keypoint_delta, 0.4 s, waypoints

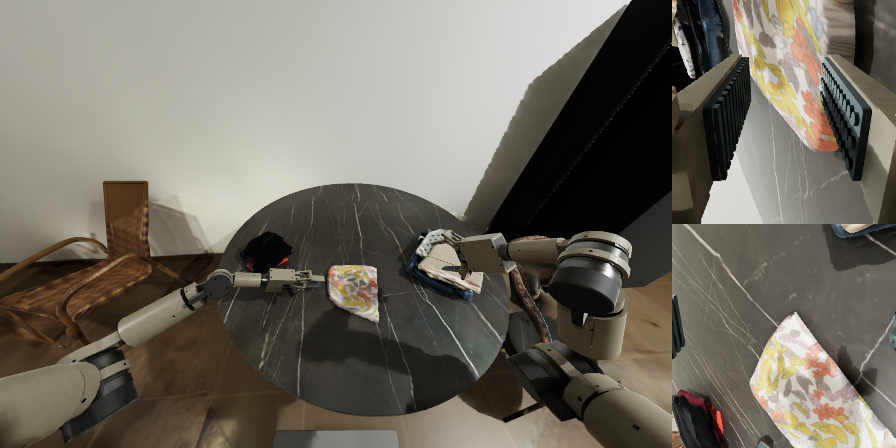R 318 438 401, -29 73 62, 38 69 -62, 75. L -65 588 412, 87 42 27, -45 89 5, 29. Base. Camera 650, 0 62 79, 100 0 0

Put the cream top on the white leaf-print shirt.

R500500500498497503501503497 L486482495498504500502496500 B500500500
